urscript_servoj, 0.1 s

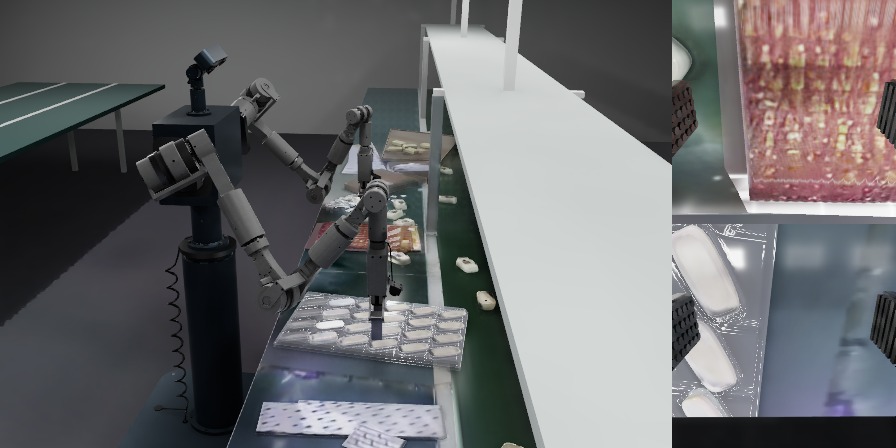R joints -60 79 118 -106 18 139 -2, 462 -418 88, 2 -3 -100, 0 -100 3, 81. L joints 43 91 -98 -108 -23 150 -28, 379 437 91, 0 1 -100, -2 -100 -1, 81. Camera 504 -1776 834, -9 93 -34, 99 10 0
servoj([-1.0503, 1.3846, 2.0651, -1.8573, 0.3183, 2.4338, -0.0317]) # right
rq_move(0) # right
servoj([0.7443, 1.5920, -1.7096, -1.8790, -0.3966, 2.6134, -0.4860]) # left
rq_move(0) # left

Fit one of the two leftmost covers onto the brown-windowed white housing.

servoj([0.7415, 1.5936, -1.7013, -1.8787, -0.3965, 2.6044, -0.4850]) # left
